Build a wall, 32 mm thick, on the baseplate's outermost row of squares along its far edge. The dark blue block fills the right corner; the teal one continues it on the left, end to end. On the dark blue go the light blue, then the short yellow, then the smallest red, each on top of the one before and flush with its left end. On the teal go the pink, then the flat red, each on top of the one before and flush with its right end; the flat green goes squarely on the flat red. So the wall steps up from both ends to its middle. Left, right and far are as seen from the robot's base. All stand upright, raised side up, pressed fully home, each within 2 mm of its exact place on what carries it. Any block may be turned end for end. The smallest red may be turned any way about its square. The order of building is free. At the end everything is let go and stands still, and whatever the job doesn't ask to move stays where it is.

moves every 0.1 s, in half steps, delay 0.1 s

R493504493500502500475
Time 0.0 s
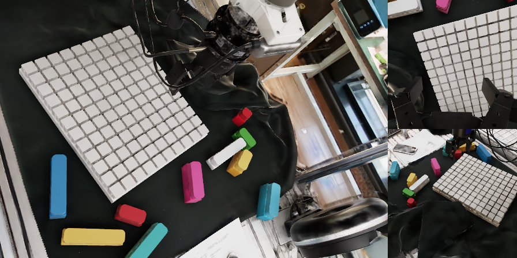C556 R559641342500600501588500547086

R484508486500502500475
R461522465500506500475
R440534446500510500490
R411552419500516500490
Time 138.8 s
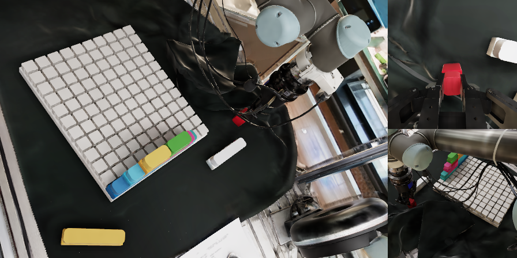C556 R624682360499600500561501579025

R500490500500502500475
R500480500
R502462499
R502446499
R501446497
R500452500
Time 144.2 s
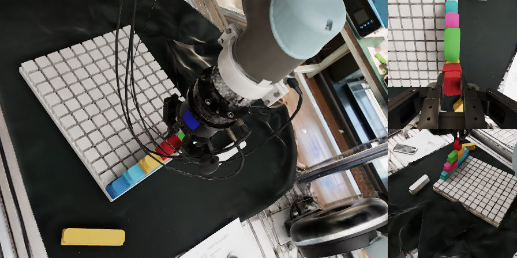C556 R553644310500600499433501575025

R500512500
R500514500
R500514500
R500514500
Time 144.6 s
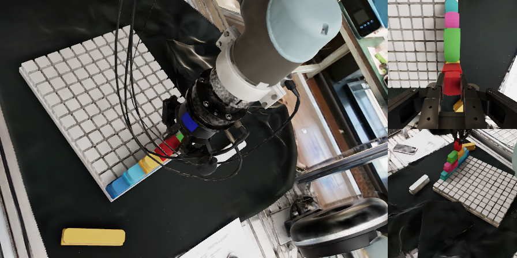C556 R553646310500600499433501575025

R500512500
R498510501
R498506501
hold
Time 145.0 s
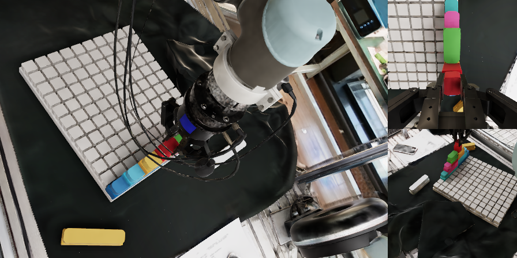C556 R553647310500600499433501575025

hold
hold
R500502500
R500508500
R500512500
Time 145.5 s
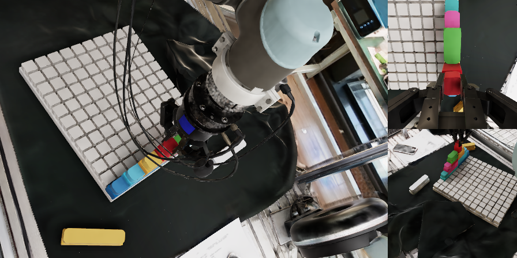C556 R553648310500600499433501575025

R500514500
R500514500
R500512500
R500508500
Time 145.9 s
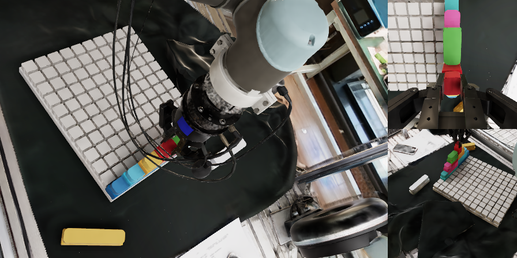C556 R553650310500600499433501575025

R500506500
R501506502
R499508503
R499506503
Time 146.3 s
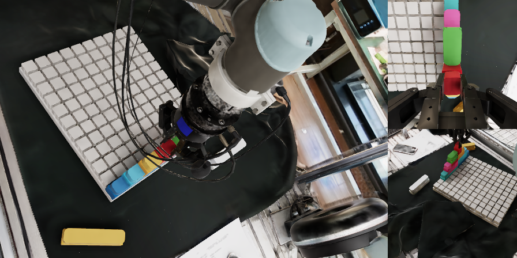C556 R553650310501600499433501575025

R499506503
R499506503
R501506502
R501506502
R501506502
R501506502
R499506503
R498506501
R498506501
R501506502
R501506502
R501506502
R501504502503502501524
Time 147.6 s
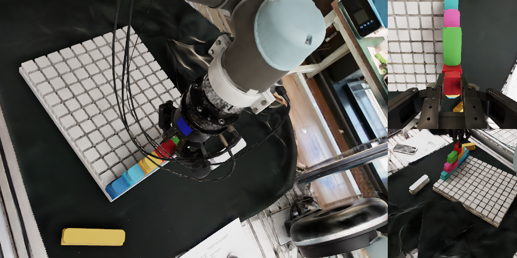C556 R553650310501600498433502575025

R499500503503502501524
R499500503503502501524
R499500503503500501524
R502500499500500500516
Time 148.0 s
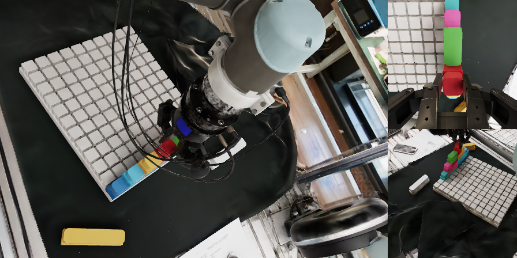C556 R552650310500600499434501575047

hold
hold
hold
hold
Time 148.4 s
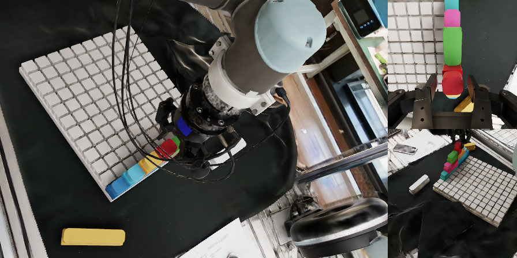C556 R552650310500600499434501575049

hold
R501486502
R499472503
R492434510
R486400516
R478386526
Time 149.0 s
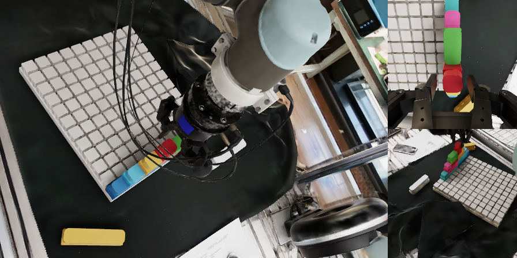C556 R552646310500600499434501575049

R471378533
R471398533
R473420529
R481446522
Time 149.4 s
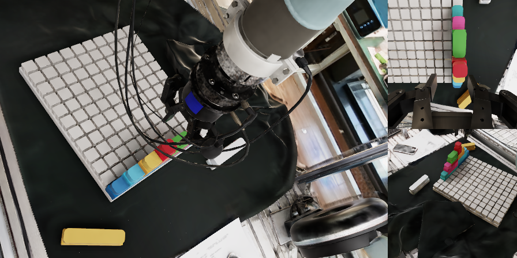C556 R549633314500600499434501575049

R487466513
R493480507
R495488503
R497492502
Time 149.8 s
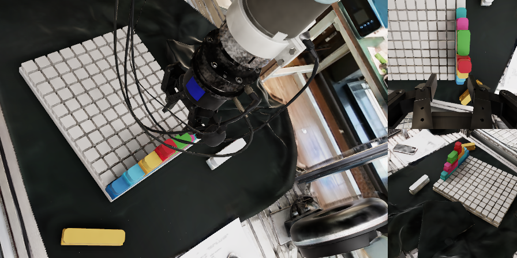C556 R548630315500600499434501575049

R497494502
R498494501
R498496501
hold
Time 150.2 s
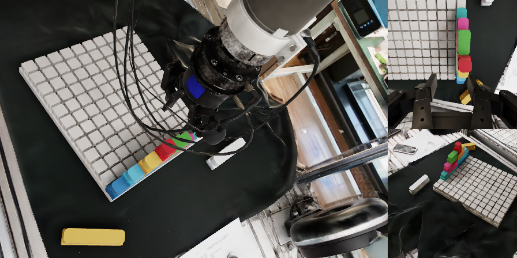C556 R548629315500600499434501575049

hold
hold
hold
hold
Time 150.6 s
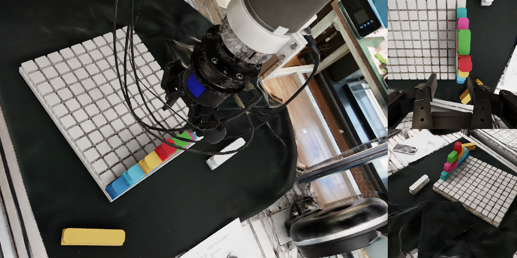C556 R548629316500600499434501575049

hold
hold
hold
hold
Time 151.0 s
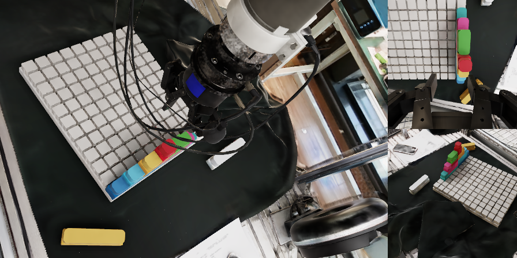C556 R548629316500600499434501575049

hold
hold
hold
hold
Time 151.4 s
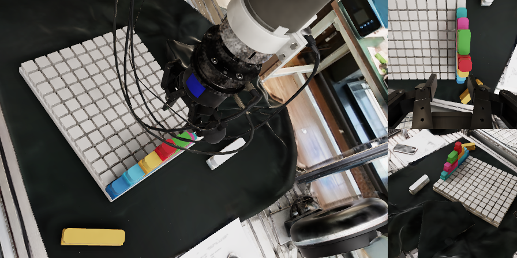C556 R548629315500600499434501575049

done
